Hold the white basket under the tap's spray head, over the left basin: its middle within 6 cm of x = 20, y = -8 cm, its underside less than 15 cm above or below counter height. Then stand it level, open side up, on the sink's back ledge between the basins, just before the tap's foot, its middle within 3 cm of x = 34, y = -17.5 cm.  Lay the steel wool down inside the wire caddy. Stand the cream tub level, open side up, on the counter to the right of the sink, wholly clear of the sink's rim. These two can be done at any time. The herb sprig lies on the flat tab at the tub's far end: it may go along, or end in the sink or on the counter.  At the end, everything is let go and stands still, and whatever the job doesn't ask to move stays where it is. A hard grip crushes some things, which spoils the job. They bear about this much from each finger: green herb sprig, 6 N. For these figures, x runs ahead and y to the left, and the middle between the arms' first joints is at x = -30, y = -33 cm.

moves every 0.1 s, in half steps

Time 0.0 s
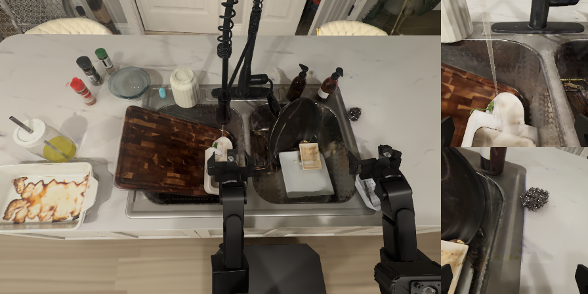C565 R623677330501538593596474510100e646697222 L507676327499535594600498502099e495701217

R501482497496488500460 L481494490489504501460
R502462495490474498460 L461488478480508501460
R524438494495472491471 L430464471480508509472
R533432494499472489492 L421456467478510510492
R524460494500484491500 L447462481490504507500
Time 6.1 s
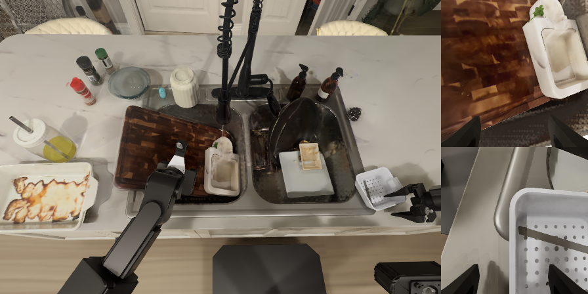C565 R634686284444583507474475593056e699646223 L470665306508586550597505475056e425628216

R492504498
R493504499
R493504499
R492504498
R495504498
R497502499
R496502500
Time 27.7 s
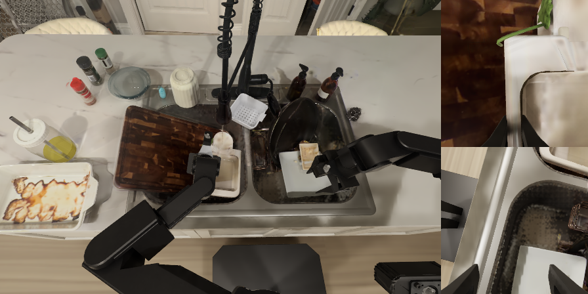C565 R563656294455589488473500596056e662615294 L483689323492589544599514491010e435637250

L521432466501524472491
L543444466501530477491
L552460461498534483491
L560476463498536488491
L552472479503534494491
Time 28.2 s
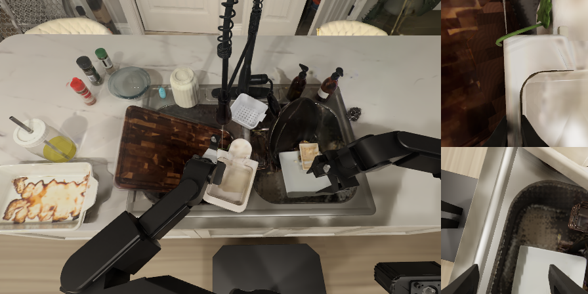C565 R563656294455589488473500596056e662615294 L494680314519590539593496463010e430631242

L560476486502534495491
L569474493502536495491
L581480502503536494491
L582486506502534495491
L552490508501522497491
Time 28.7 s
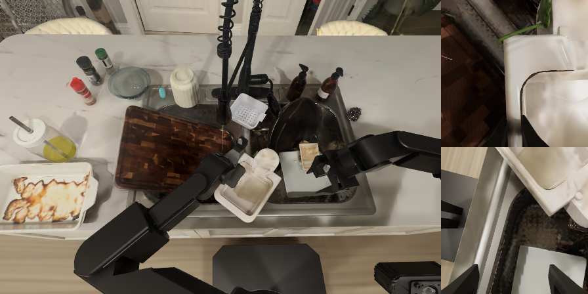C565 R563656294455589488473500596056e662615294 L511677312534589530576493436010e433634249

L546490518504518498491
L556492520502524499491
L556492520501522497491
L560492523501522497491
L557494526502524499491
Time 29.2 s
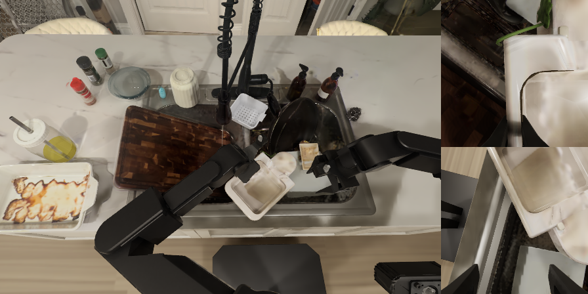C565 R563656294455589488473500596056e662615294 L524675315539589522561493421010e440638260

L557492526502520499491
L561492524502522499491
L563492525502526499491e541486560
L557492526501520497491e539482556
L552492525502520499491
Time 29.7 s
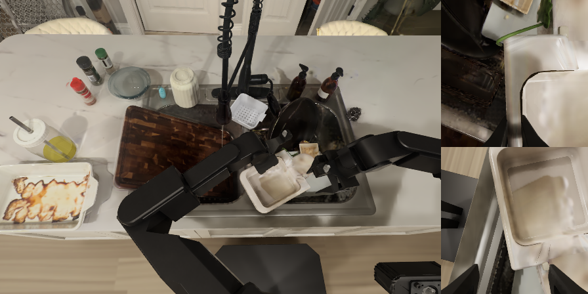C565 R563656294455589488473500596056e662615294 L539674319543589514542493410010e450637273

L546496523499518498491
L548496522500516500491
L540492520502512499491e531478538
L523494513500506500491e515472524
L514496513501506502491
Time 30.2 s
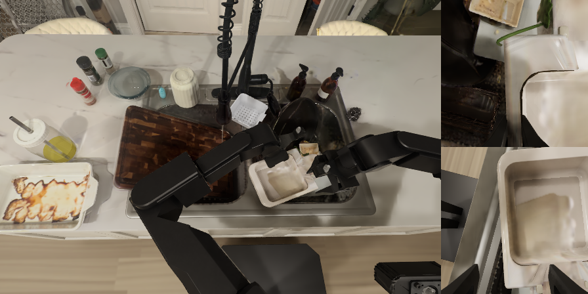C565 R563656294455589488473500596056e662615294 L547674322544590508531493405010e456634281

L519496510501508497491
L525494509501506497491
L522492511501506497491e517482518
L519492510502506499491e515476519
L516494512501504502491
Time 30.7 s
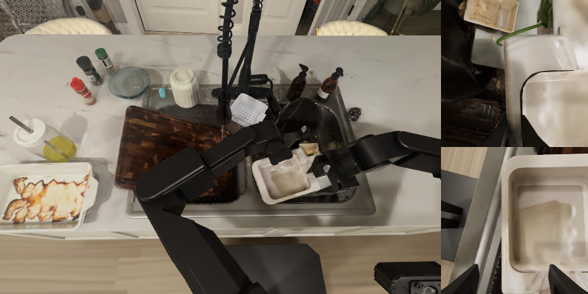C565 R563656294455589488473500596056e662615294 L551674323544589505525493404010e459631285

L519494510499506498491
L517494507
L506496508
L503496505
L503494505
L503494505
L505494504
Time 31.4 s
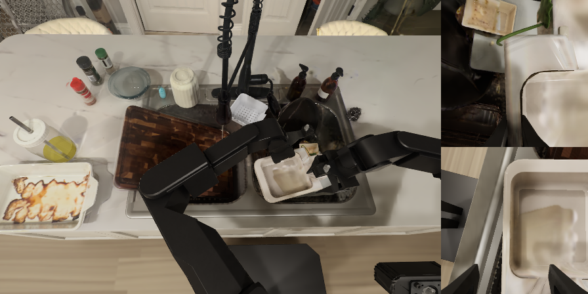C565 R563656294455589488473500596056e662616294 L553674324545589504523492403010e461631286

L504496503
L503496501
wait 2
R494522492
R485544485
R480558475
R475560470494496501500
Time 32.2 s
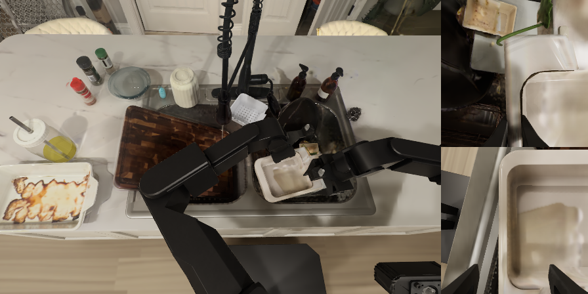C565 R562663294455589490476498597056e662619294 L553674324545589504523492403010e461631286

R471546470495494503500
R473536476
R476530481
R477526483
R478522484
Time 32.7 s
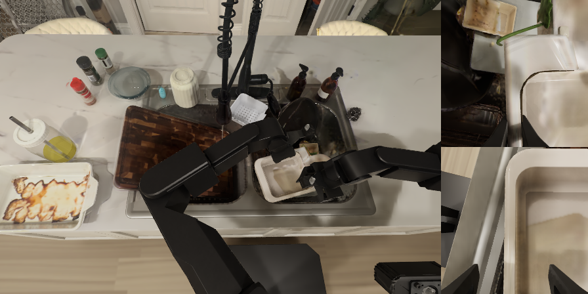C565 R559670291454588489474499597056e659624295 L553674324545589504523492403010e461631286

R479520486
R480520488
R478520489
R480522488
R484516491
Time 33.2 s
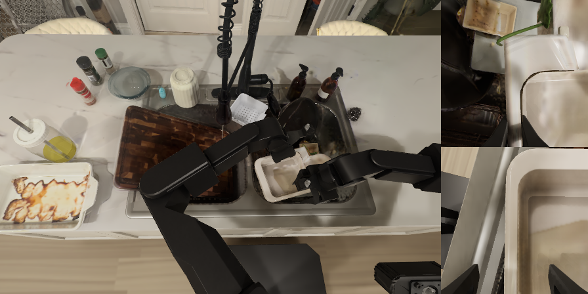C565 R557673291454588489474499597056e657626295 L553673324545589504523492403010e461631286

R485510490497498499460
R486506491498498501460
R485506490498498501460
R488506490498498501480
R488506490498498501491
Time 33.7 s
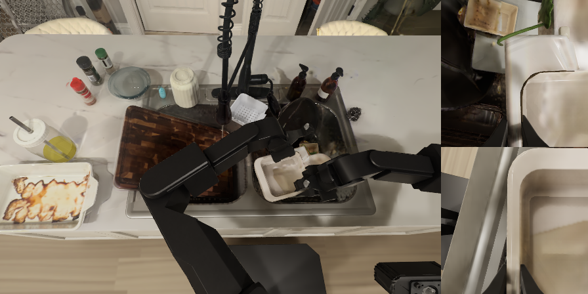C565 R557673291454588489475499597011e657627295 L553674324545589504524492403010e461631286

R489506492498498501491
R491506491498498501491
R494504492 L504498498
R494504492 L504498498
R494504494
R494504494
R494504494
R494504494
R494504492
R494504494
R494504492
R494504492
R494504492
R494504492
R494504492
R494504492 L502498499502500499540
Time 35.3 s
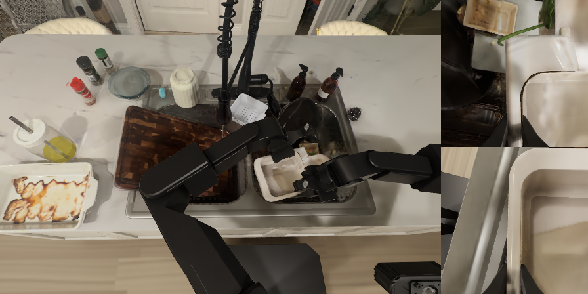C565 R556673290455588489474499597010e656627296 L553673324546589504523493403014e461631286

R494504492 L502498499502500499540
R494502494 L495506498500502504532
R500492504 L488516502497498506512
R501494506 L488514504498498505500
R501494506 L491512505
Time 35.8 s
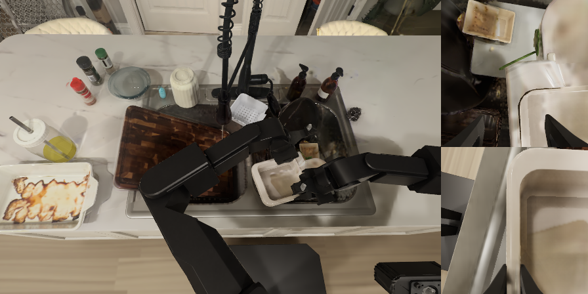C565 R555675288455588487473501596010e655629296 L554672323547588504522493403050e461631286

R501496506 L494508506
R503496505 L496506505
R503496505 L487484500
R503496505 L477462499
R524496503 L464444492501496497500
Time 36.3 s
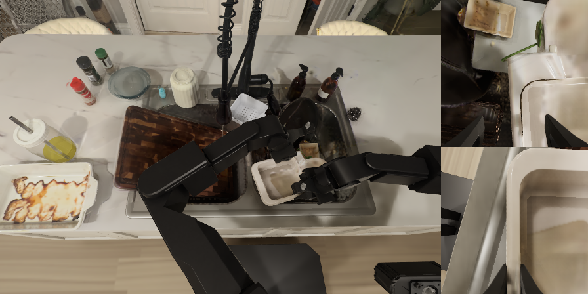C565 R556675289455588487473500596010e656628295 L551669324545589504523493403050e460629286

R547496502503504501491 L450440488503492496500
R548496506503506501491 L462456484503496496500e459460474
R556494502504506500491 L464472479504492495500e457468466
R563492498505504502491 L454484468505488497500
R576492498505506502491 L443492458504488495500
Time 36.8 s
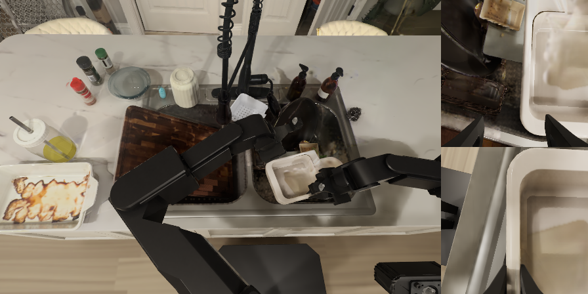C565 R569674290454588492477497597010e668626288 L539661321546588512533495406050e449621277

R579496503504508500491 L445494457503486496500
R575494496504506503491 L448492458504486495500
R572496495504506503491e565500436 L451488458506488494500
R578498497503508501491e565500431 L444492459505486497500
R573502493501508502491 L447490460505484497500
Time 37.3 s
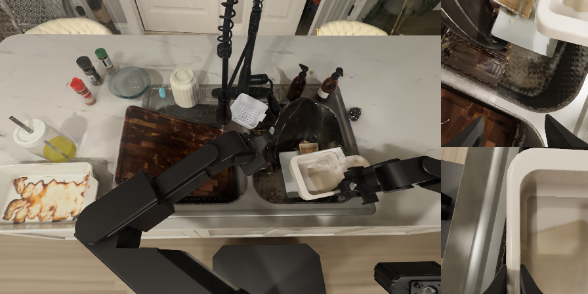C565 R586672291453588498481492598010e684623274 L525659313547586522547497412050e437619261

R573504493502508499491 L449492459504486495500
R574502494502508499491 L449492459504488495500
R575504492501506502491 L445492461505484497500
R576506493500508500491 L448490462505484497500
R580508496499510498491 L460492463504490498500
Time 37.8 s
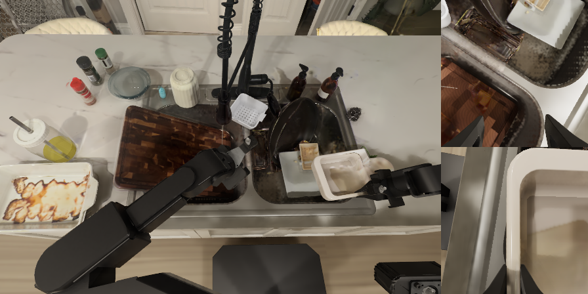C565 R604672289452588502485490598010e695618258 L512657306545583533559500419050e428614243

R579508499500508500491 L468494470502492499500
R580508501499510498491 L475496475501492497500
R581510500498512496491 L488496482
R580510498499510498491 L497500486
R580510498499510498491 L506498490
